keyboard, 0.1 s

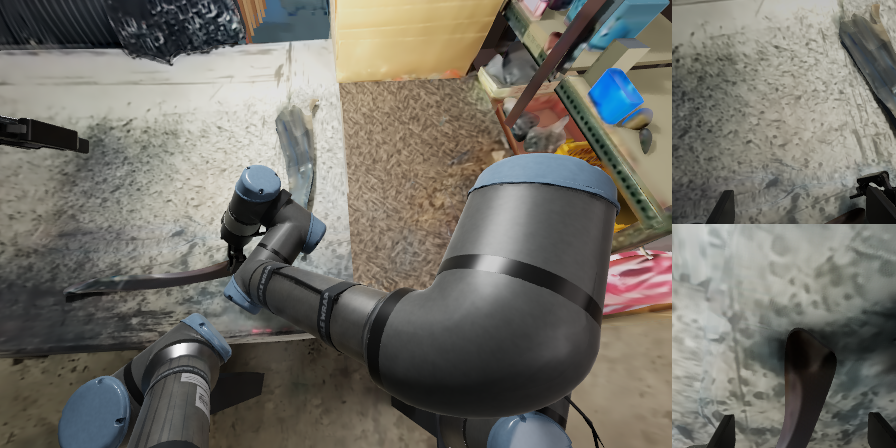R -287 692 264, -48 87 -12, 32 4 -94, 88. L -430 329 305, 1 86 51, 100 3 -8, 87. Camera 761, 0 89 45, 100 0 0

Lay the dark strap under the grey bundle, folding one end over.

-
